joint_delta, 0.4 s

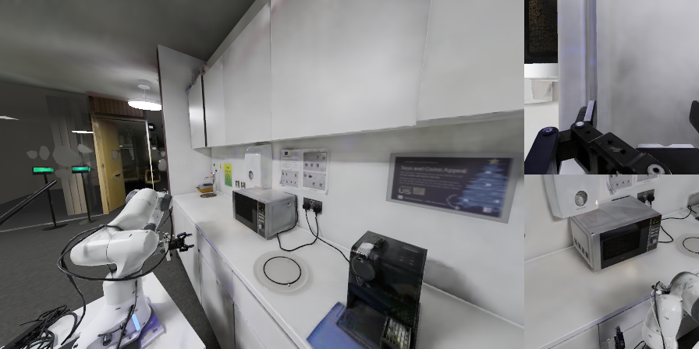R joints 50 61 18 -103 -95 72 74, 446 353 -98, 85 -53 6, 7 0 -100, 87. Camera -68 -763 562, 76 63 -14, 64 -77 -1

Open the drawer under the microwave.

R560639444624463449506501
